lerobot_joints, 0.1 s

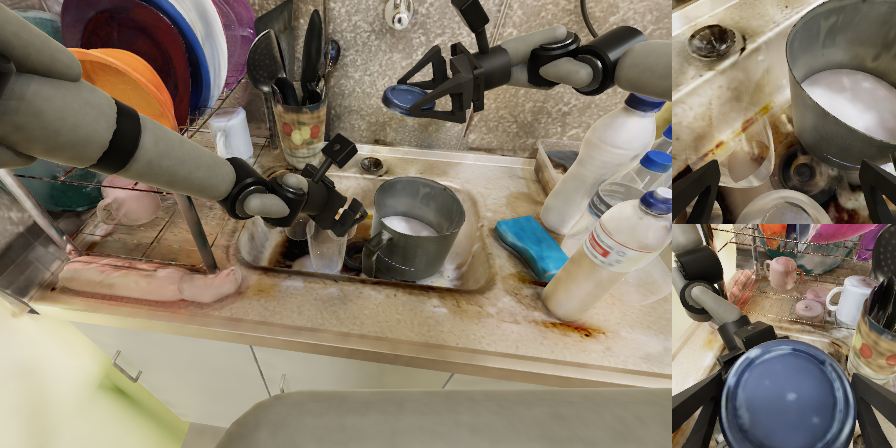R joints -72 46 -66 -74 65 -9 -72, 557 -61 239, -5 94 -33, 100 6 3, 82. L joints -86 33 -113 -88 87 -13 -2, 529 32 46, 53 -61 -58, -77 -64 -3, 89. Torso joints 602. Base. Camera 65 60 462, 70 -2 -72, -1 -100 1
{"right_j1.pos": -72.1, "right_j2.pos": 45.9, "right_j3.pos": -66.1, "right_j4.pos": -74.4, "right_j5.pos": 65.1, "right_j6.pos": -8.6, "right_j7.pos": -71.6, "right_grip.pos": 91, "left_j1.pos": -85.9, "left_j2.pos": 32.6, "left_j3.pos": -112.5, "left_j4.pos": -87.7, "left_j5.pos": 87.4, "left_j6.pos": -12.9, "left_j7.pos": -2.4, "left_grip.pos": 99, "t1.pos": 601.8, "forward.pos": 0.0, "left.pos": 0.0, "turn_left.pos": 0.0}

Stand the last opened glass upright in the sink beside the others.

{"right_j1.pos": -72.1, "right_j2.pos": 45.9, "right_j3.pos": -66.1, "right_j4.pos": -74.4, "right_j5.pos": 65.1, "right_j6.pos": -8.6, "right_j7.pos": -71.6, "right_grip.pos": 76, "left_j1.pos": -92.4, "left_j2.pos": 37.3, "left_j3.pos": -104.6, "left_j4.pos": -92.0, "left_j5.pos": 82.5, "left_j6.pos": -2.1, "left_j7.pos": -9.5, "left_grip.pos": 100, "t1.pos": 601.8, "forward.pos": 0.0, "left.pos": 0.0, "turn_left.pos": 0.0}
